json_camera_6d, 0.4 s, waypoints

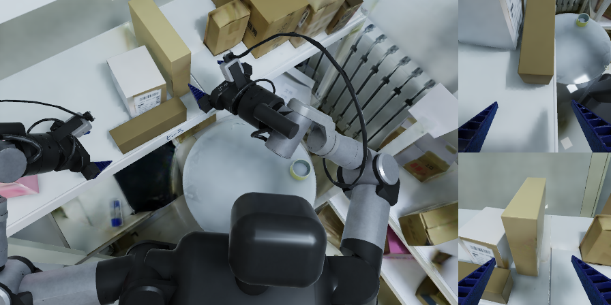R -61 -203 855, -71 -55 44, 69 -65 31, 103. L -346 -15 873, 41 -13 90, 63 76 -17, 102. Camera 1416, 2 -35 -94
{"right": {"position": [-0.061, -0.203, 0.855], "rotation": [-0.111, -0.523, -0.845, 0.695, -0.649, 0.310], "gripper": 0.103}, "left": {"position": [-0.346, -0.015, 0.873], "rotation": [0.661, -0.642, -0.388, 0.632, 0.756, -0.174], "gripper": 0.102}}

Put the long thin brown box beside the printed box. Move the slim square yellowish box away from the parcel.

{"right": {"position": [-0.099, -0.221, 0.823], "rotation": [-0.078, -0.559, -0.825, 0.790, -0.540, 0.291], "gripper": 0.103}, "left": {"position": [-0.318, -0.040, 0.848], "rotation": [0.669, -0.598, -0.442, 0.582, 0.791, -0.189], "gripper": 0.103}}
